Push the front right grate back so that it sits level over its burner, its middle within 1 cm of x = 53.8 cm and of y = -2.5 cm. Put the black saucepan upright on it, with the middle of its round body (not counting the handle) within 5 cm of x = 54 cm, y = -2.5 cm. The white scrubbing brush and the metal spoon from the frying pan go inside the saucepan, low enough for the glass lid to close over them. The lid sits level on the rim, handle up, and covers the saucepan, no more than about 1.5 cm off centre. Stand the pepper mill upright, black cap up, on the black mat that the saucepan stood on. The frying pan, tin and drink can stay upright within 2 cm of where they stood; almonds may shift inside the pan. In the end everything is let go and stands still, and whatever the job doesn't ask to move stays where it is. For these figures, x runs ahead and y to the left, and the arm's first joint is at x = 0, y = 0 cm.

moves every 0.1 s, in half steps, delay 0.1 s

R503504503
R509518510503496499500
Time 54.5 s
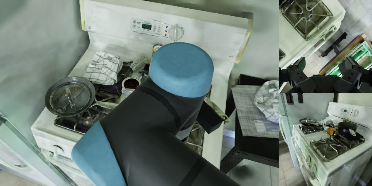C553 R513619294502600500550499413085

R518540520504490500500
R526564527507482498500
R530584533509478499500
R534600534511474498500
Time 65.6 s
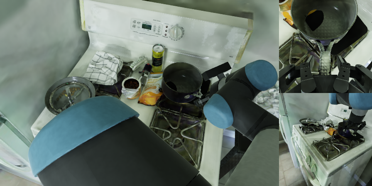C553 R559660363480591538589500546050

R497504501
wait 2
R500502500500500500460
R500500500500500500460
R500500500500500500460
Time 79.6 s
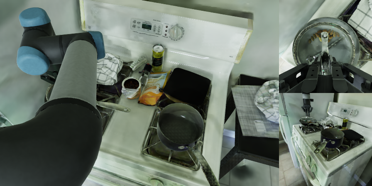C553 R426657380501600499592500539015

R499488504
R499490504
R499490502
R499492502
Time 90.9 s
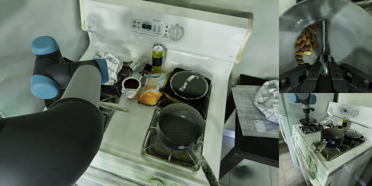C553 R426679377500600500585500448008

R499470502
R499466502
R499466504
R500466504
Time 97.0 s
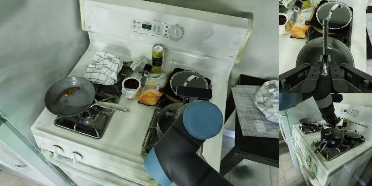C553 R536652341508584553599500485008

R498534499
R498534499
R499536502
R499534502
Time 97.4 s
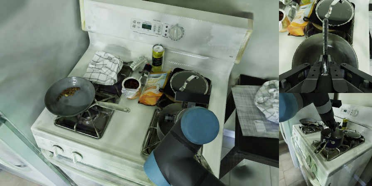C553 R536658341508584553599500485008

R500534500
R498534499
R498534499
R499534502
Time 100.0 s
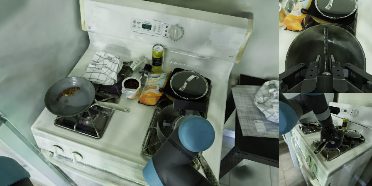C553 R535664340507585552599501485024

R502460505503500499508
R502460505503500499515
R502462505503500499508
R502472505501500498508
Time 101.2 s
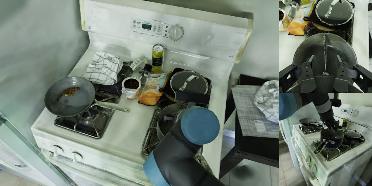C553 R536656341508585553599500485044

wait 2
R502500507
R505498526497502501500
R510498553495508502500
R513498584492512505500
R513502612492518505500
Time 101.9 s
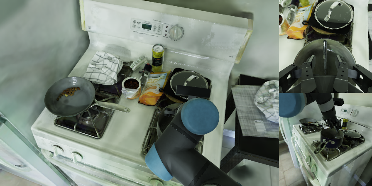C553 R537655349509586551598501481044

R505506639490520505500
R491514659490524505500
R474520676490524503500
R453530685493526502500
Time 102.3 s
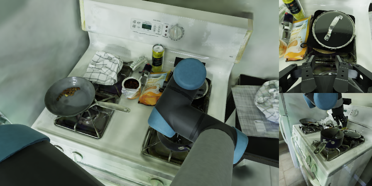C553 R537655376513589545595502468044

R431538688494528500500
R411546684496528499500
R393550673499528497500
R382554658501526496500
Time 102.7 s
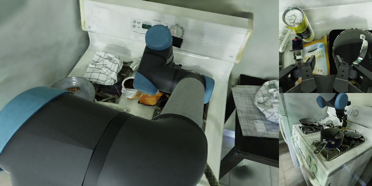C553 R525660406520589540589501454044

R375556637503524497500
R381554611503520497500
R393550585503516497500
R415540560503512497500
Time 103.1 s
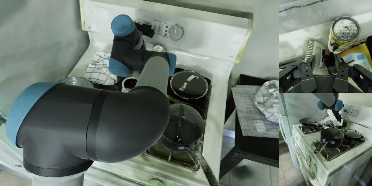C553 R501668432529587540581500441044

R446530535501508498500
R478520513
R495514502
R501512498
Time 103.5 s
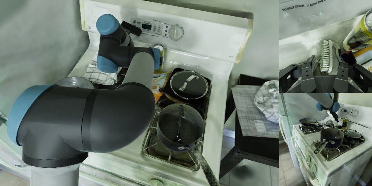C553 R494671436531587540578500438044

R501512498
R501510498
R501506498
hold
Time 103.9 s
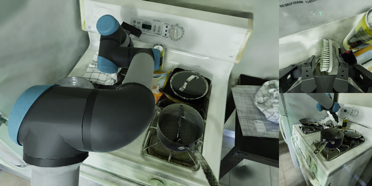C553 R494672436531587539578500438044

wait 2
R507510505500502500500
R512518509500506500500
R517524513500508500500
R517524513500508500500
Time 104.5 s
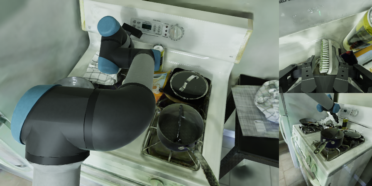C553 R495674437532587538577500436044

R518524515
R516524515502504501500
R516524515
R514524514
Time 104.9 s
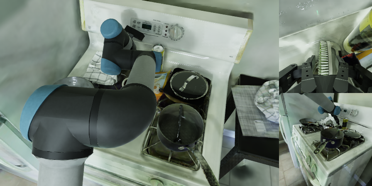C553 R498680439533587537575500434044

R513524516
R511524515
R511524515
R514524514
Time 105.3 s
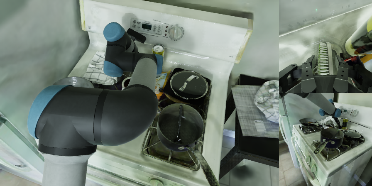C553 R500685441533587537575500434044

R511514511
R506504507
R501496503
R501496503
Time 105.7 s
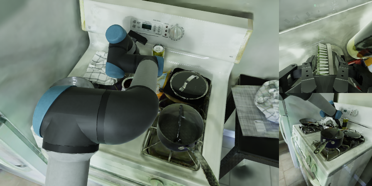C553 R501687442533587537575500434044

R501496503
R501496503
R502498501500500500460
R500498500500500500460
R500498500500500500460
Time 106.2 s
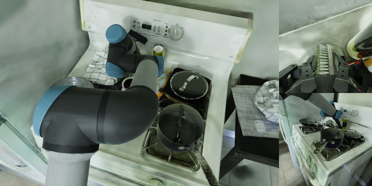C553 R501687443533587538575500434036

R500498500500500500471
R496488505500500500474
R491478507500500500474
R488472504500500500475
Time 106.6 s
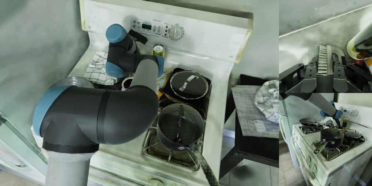C553 R501686443533587537575500434026

R488470498
R487466489
R487464484
R486466480
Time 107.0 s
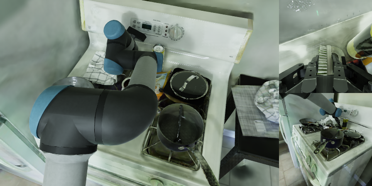C553 R499682442533587537575500434025

R488464481
R488464481
R488464481
R486464480
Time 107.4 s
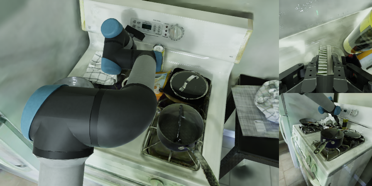C553 R498678439533587537575500434025

R487466478
R486464480
R488466481
R490472488
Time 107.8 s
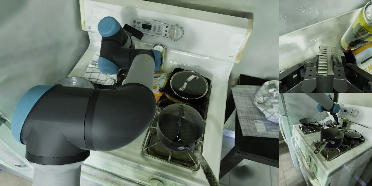C553 R496674435533587537575500434025

R495482492
R496488499
R496490499
R498488499
R498490499
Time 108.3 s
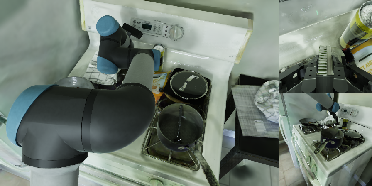C553 R495672434533587537575500434025

R498492499
hold
hold
hold
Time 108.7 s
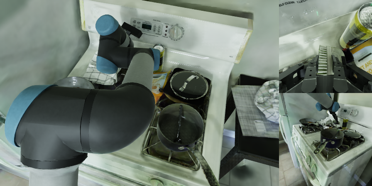C553 R495671434533587537575500434025

hold
R510494491500504500490
R538480461500516500490
R576462418497532501490
R612446369497548501490
R630436327497558501490
R638432289500566500490
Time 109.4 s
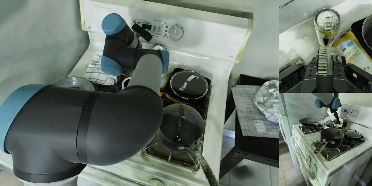C553 R509664418539587529560500420025

R631436261501570498490
R616446245500574496490
R593458244500570494490
R570472259501564492490
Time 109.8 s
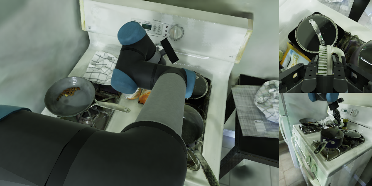C553 R531654375549587509520499402025

R549484287501554492490
R529492333500542494490
R517498393501526496490
R507500453501512498490
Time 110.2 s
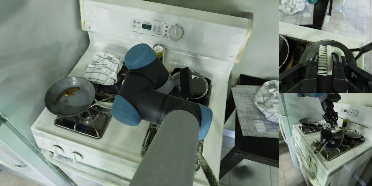C553 R539650337554584493487500401025

R504502489
hold
R503504499
hold
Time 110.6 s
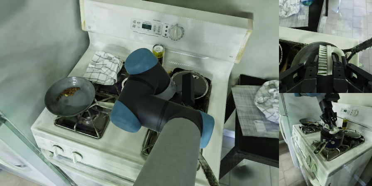C553 R539650336554584492485500401025

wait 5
R500512500
R500524500
R500522500
R498524499
R498526499
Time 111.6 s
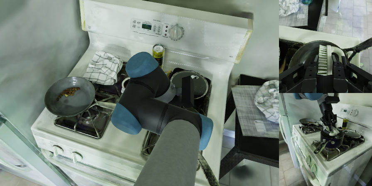C553 R539653336554584492485500401025

R498524499
R498522499
R498526499
R498524499
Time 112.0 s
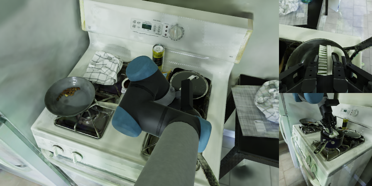C553 R539657336554584492485500401025

R498524499
R498526499
R498524499
R498524499
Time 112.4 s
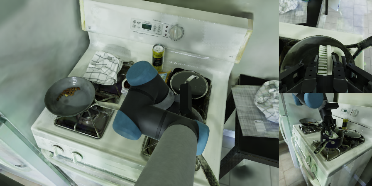C553 R539662336554584492485500401025

R498526499
R498524499
R498524499
R499526497
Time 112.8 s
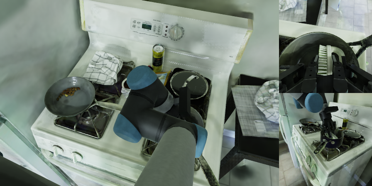C553 R540665336554584492485500401025

R499524497
R498512499
hold
hold
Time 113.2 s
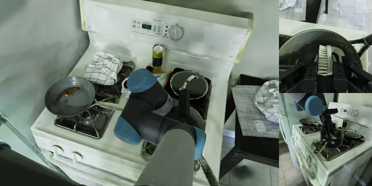C553 R539668336554584492485500401025

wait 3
R498500499500500500514
R498500499500500500513
R494490500500500500513
R487480501500500500508
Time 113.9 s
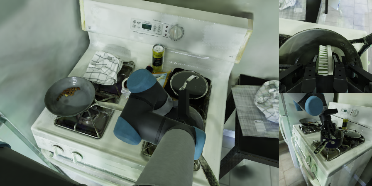C553 R539668336554584492485500401034

R484470503
R486466503
R492462503
R497460503
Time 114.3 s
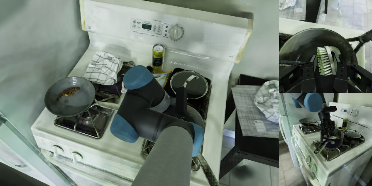C553 R536664336553584491485499401038

R499460504
R499458504
R499458504503500499506
R499458504503500499506
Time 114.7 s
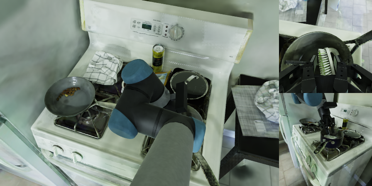C553 R536659336553584491485499401038

R499470502503500499506
R499482502
R501490503
R501492503
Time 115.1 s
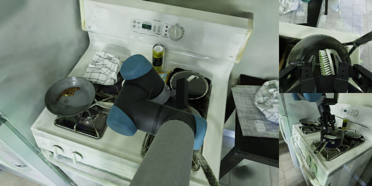C553 R536656336554584492485500401044

R501492503
R500492500
R500494500
hold
hold
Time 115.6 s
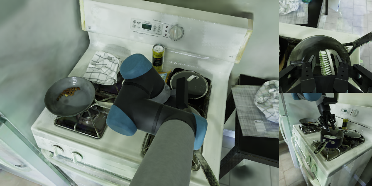C553 R536655336554584492485500401044

hold
R503500508497498501500
R508500529495490507500
R516502560490482515500
R522506590484472524500
R530510612482464530500
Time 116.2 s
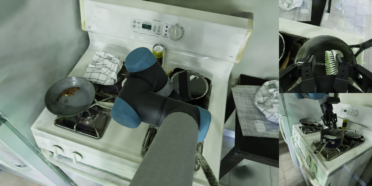C553 R538654345548587493494495400044

R535512627481456533500
R541514633483452539500
R543516636485450539500
R544516632490448539500
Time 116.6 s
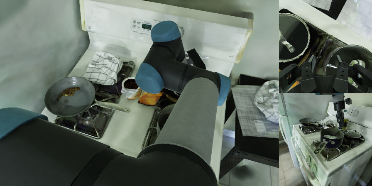C553 R543655365532595494521487403044

R543518623492448538500
R540518609495450535500
R537518593499456532500
R530516573501464526500
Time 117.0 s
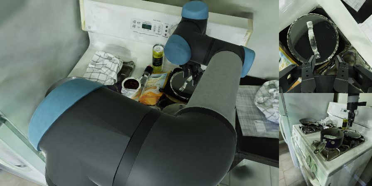C553 R551657389509600498556493417044

R524516554503472520500
R515514534501482513500
R510512514500492506500
R506510502
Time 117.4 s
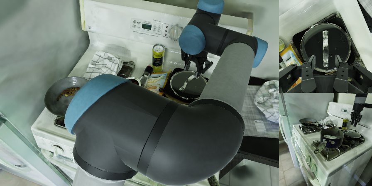C553 R554657397500600500567500425044

R503510497
R503510499
R503510499
R503510499
R503508499
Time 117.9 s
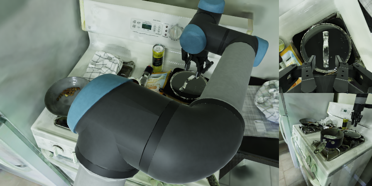C553 R554658397500600500567500425044

R500506500
hold
hold
hold
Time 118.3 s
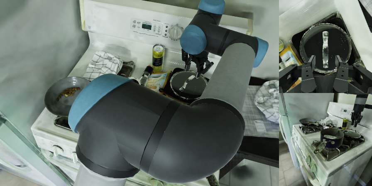C553 R554658397500600499566500425044

hold
R500512500
R500524500
R500534500
R501534498
R499534497
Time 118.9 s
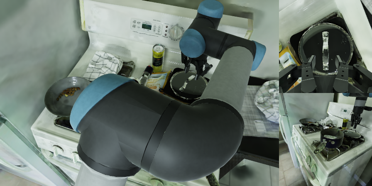C553 R554663397500600500566500425044

R499534497
R500522500
R500510500
hold
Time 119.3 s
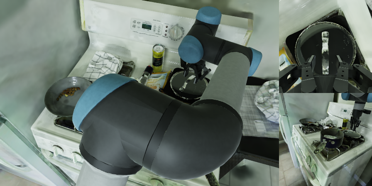C553 R554667397500600500566500425044

hold
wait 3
R500500500500500500460
R500500500500500500460
R500500500500500500460
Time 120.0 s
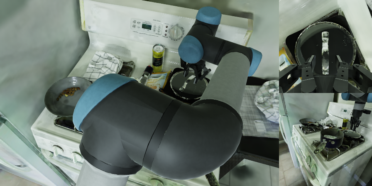C553 R554667397500600499566500425036

R500500500500500500472
R500488500500500500486
R500476500500500500485
R500476500502500501485
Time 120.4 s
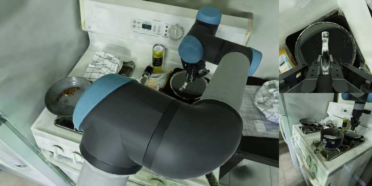C553 R554667397500600499566499425015

R499468502
R501462503
R501464503
R503462503
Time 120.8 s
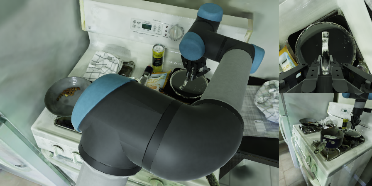C553 R554664396499600499566500425015

R501458503
R503458503
R502458501
R503456503
